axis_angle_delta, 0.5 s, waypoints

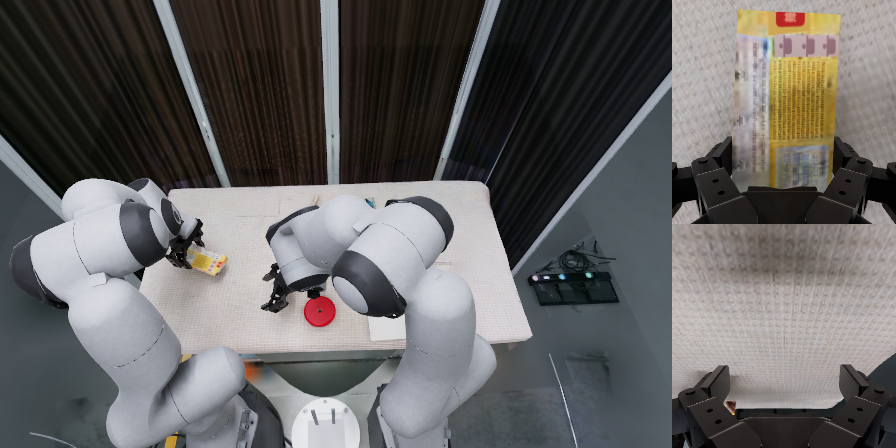R 329 146 60, 0 70 -71, -100 0 0, 85. L 476 380 48, -8 -17 -98, -92 38 1, 69. Camera -159 -43 1137, 56 -3 -83, -5 -100 0

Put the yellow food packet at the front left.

right position: 0.0 0.0 0.0
left position: -11.1 -4.2 0.2; rotation: 0.07 -0.02 1.00 15.1; gripper: 2.9
